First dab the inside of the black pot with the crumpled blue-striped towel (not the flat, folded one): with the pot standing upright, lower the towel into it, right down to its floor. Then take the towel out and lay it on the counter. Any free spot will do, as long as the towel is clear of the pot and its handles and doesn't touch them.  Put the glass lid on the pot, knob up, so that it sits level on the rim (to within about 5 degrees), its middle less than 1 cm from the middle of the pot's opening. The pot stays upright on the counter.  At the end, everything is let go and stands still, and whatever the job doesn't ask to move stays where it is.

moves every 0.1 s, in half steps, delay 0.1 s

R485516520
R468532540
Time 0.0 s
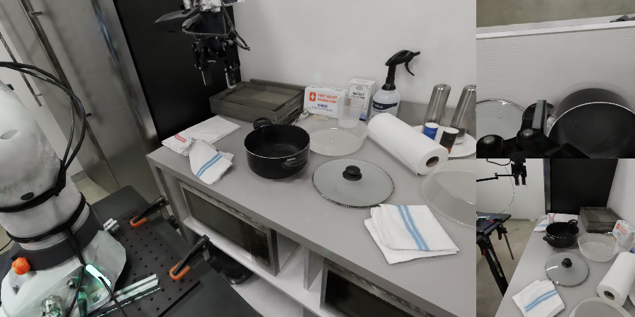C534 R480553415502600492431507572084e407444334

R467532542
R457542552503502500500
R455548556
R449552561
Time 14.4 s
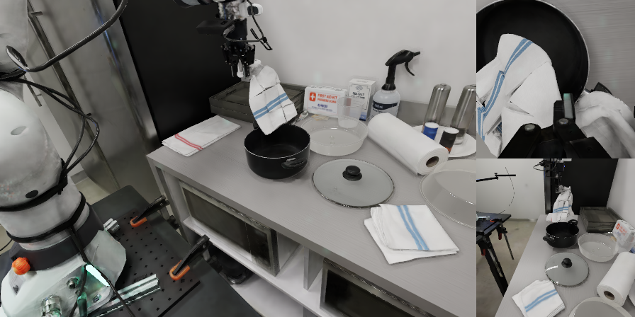C534 R493564475500600499431501572047e441462374

R504498502
hold
hold
hold
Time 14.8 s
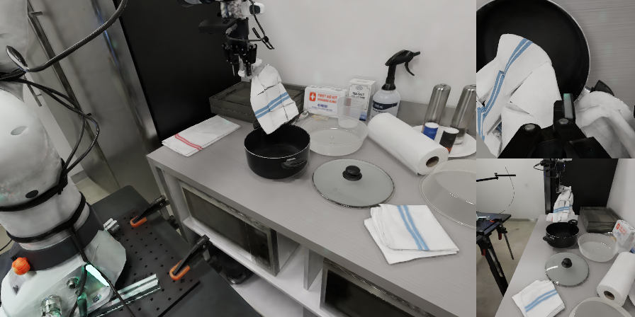C534 R494564475500600499430500572047e441462374

hold
hold
hold
hold
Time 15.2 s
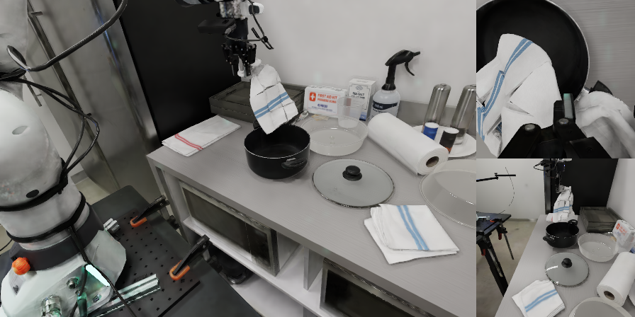C534 R493564475500600499430500572047e441462374

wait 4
R501530502
R501560502
R501562502
R500580500
R500586497
R499594496
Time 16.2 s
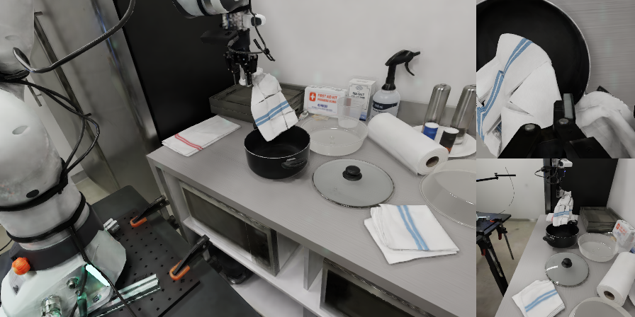C534 R493574476498600500430499572047e443465377

R501574494
R501576494
R503578495
R503588495501500494490
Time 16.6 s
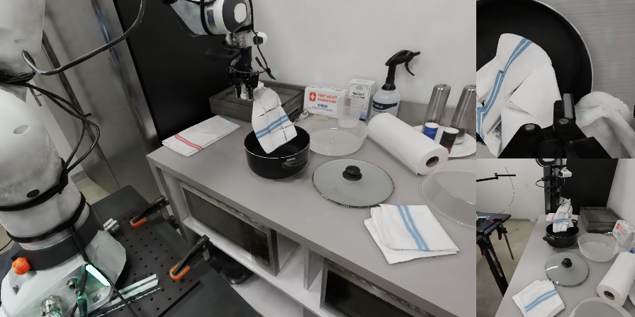C534 R493585476497600500430498572047e445469380

R503572495499498493490
R507576492499500493490
R511576491498500494490
R511562491
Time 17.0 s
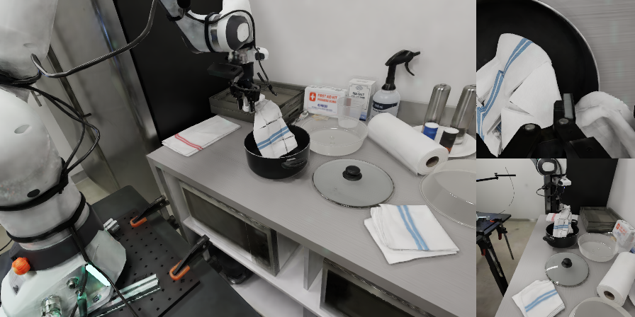C534 R493597475497600500430498571047e448473383

R514562492
R517556492499500493490
R518550494501500494490
R516542495
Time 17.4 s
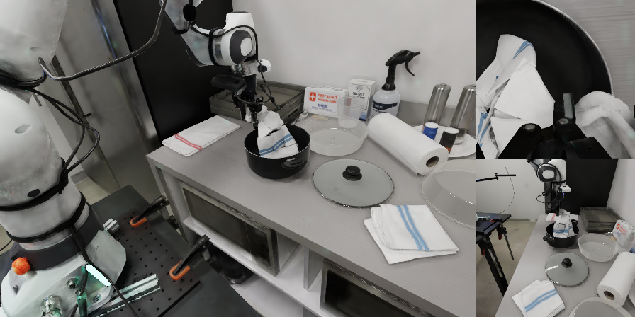C534 R495606474497600500430498572047e450477385

R515536496
R514530499
R514526499
R514524499
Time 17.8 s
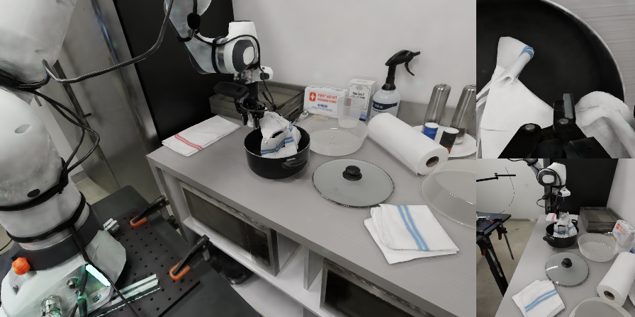C534 R496611473498600500431498572047e451480386

R513522497
R513522497
R512520499
R509514498
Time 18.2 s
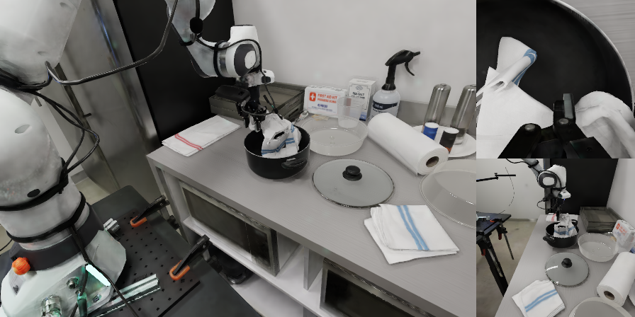C534 R497614473498600500431498572047e452481387

R509510498
R507506499
R507504499
R506504498
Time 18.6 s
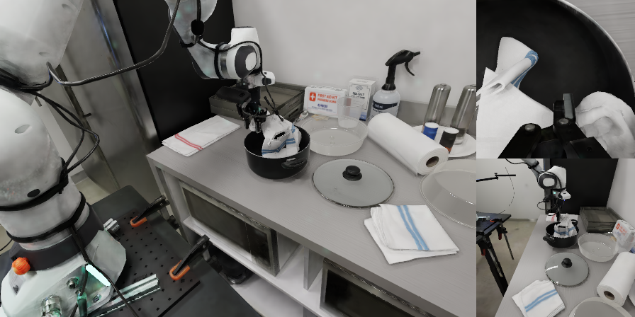C534 R497615473498600500431498572047e452482387

R506504498
R504504499
R502504499
hold
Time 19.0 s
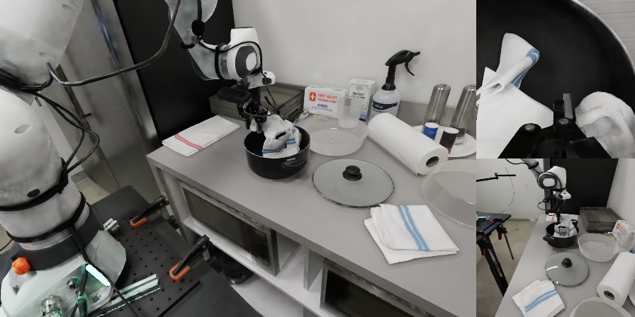C534 R498615473500600500430500571047e453482387

hold
R496498501
R496498501
hold
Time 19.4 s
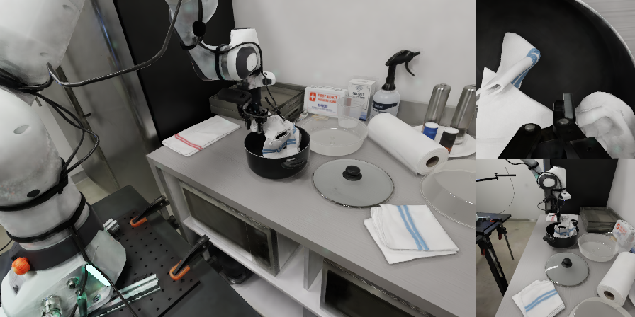C534 R498615473500600500430500571047e453483387

hold
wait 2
R497468500
R494438499
R490392500
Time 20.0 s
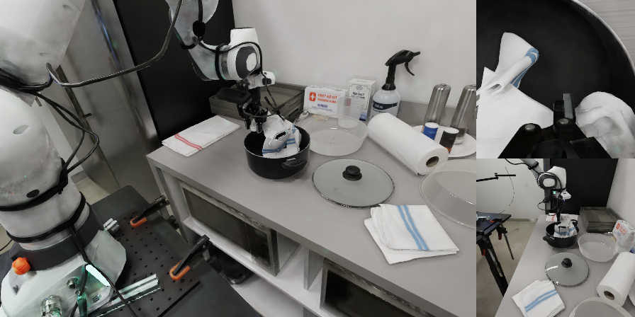C534 R498614474500600501430499572047e452481386

R485356497
R480332491
R474322487
R470324485
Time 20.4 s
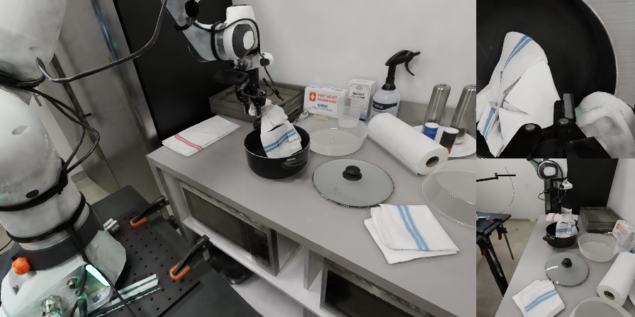C534 R499594477502600502430500571047e449473382

R466330483497500505490
R447342478497500505490
R430352476498500507490
R409396472498500507490
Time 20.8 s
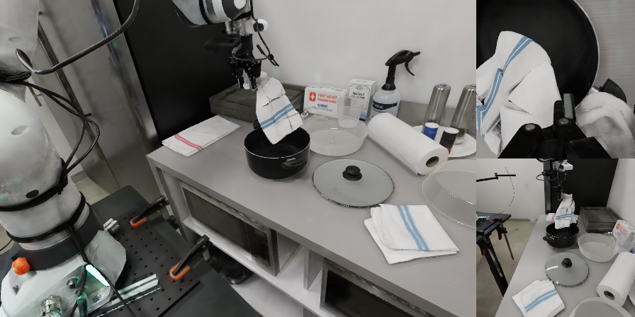C534 R496573476503600501430501571047e443465376

R393434465498500507490
R382468458498502507490
R406486462498502507490
R409492462
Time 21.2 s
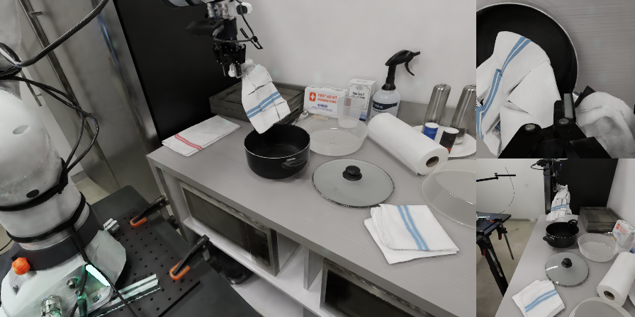C534 R484563474502600500430501571047e436458371

R409494465
R399494465
R415492470
R412492470
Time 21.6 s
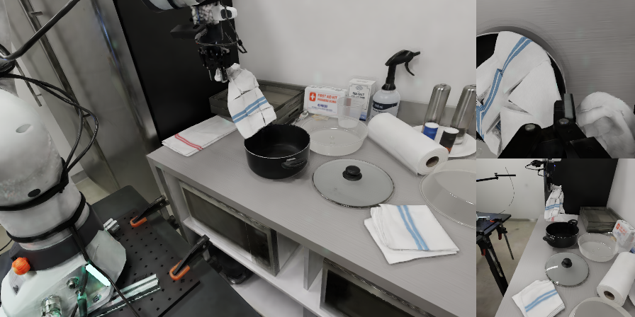C534 R473564471501600499430502571047e431455368

R408492468
R400496467
R418494470
R418506473
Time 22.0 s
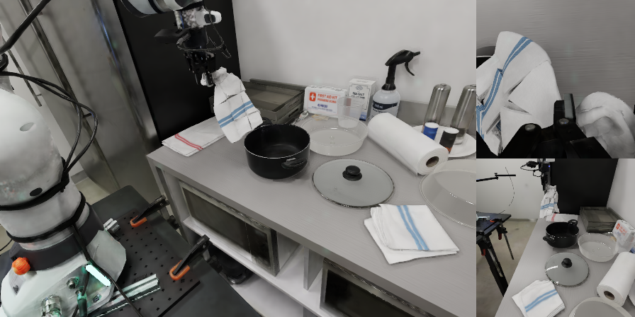C534 R459565467501600498429502571047e426451364

R419516475
R411530474
R429522477
R441536483
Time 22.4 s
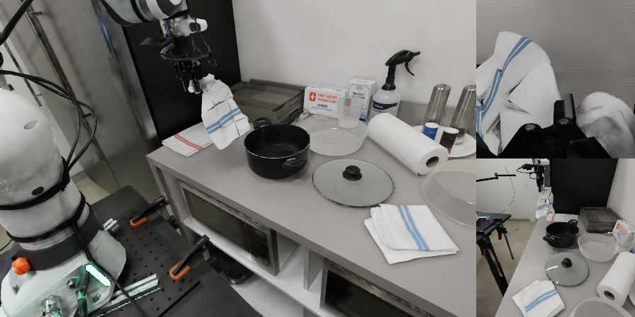C534 R450569465501600499429502571047e423450363

R453548489
R458564492
R466554496
R477564503
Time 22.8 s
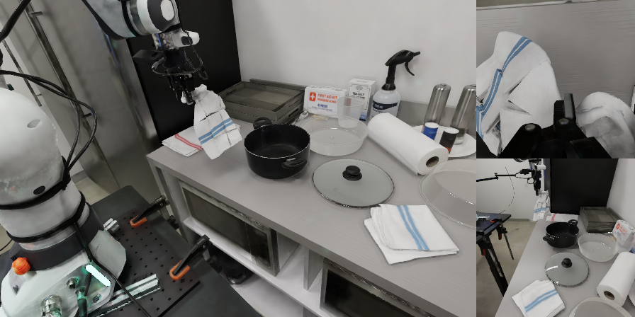C534 R443577463500600500430500571047e423451364

R485572510
R490584513
R493568511
R489572519
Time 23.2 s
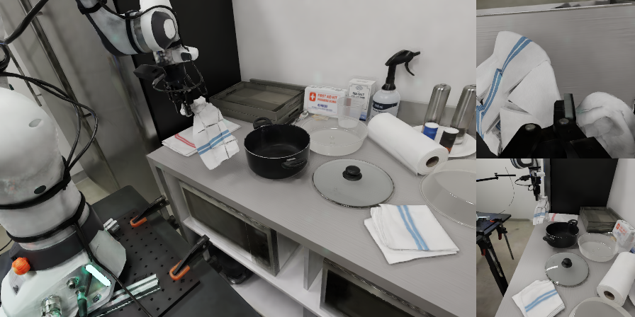C534 R441588463500600500430500571047e426453369

R487572526
R482580535
R488562533
R482564542
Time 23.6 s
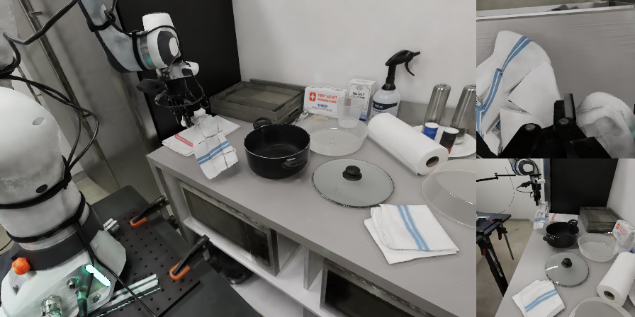C534 R438599465499600500430499571047e429458376

R478562550
R473568559
R480554549
R478562550
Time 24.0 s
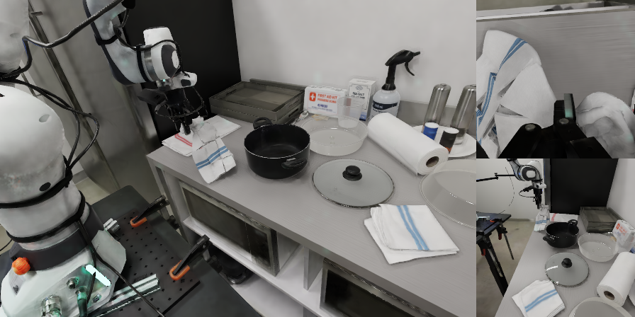C534 R432609471499600501430499571047e430465384

R478566550
R473572557
R482558548
R480562549
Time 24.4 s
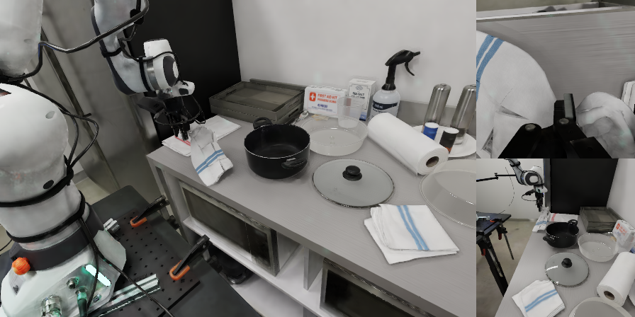C534 R427617476498600500430499571047e430472392

R482566548
R483564546
R485566542
R490562536
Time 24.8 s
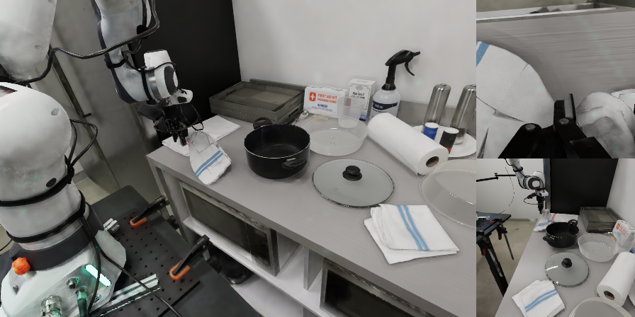C534 R424625480498600500430498572047e429478397

R496556531
R500546526
R505532519
R507526515
